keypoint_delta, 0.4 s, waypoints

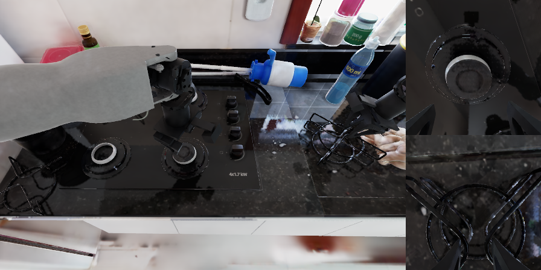R 431 470 356, -34 94 2, 6 0 100, 32. L -58 438 300, 1 100 -2, -47 -1 -88, 73. Base. Head 0 54. Camera 542, 0 81 59, 100 0 0

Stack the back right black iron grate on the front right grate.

R500500502502501533498500469 L502504500498499495502499503 B500500500
